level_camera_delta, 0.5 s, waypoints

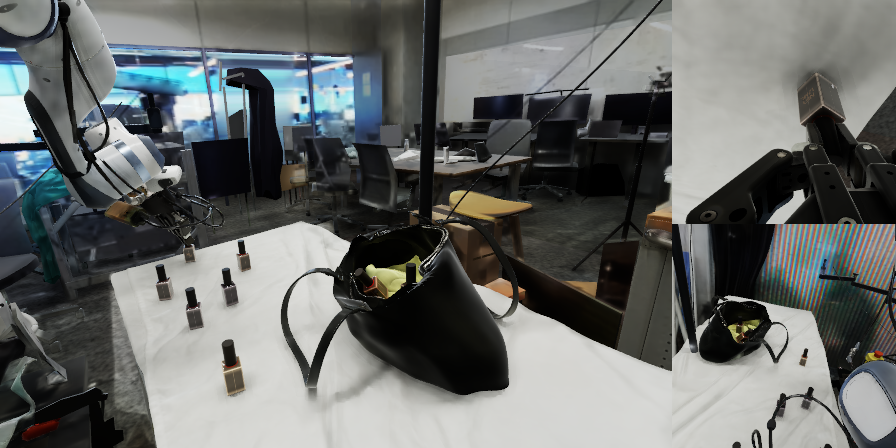R -427 324 874, 24 91 33, -80 0 60, 17. Camera 389, -1 32 95, 100 5 0

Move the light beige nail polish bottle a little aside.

R506456471499514500483
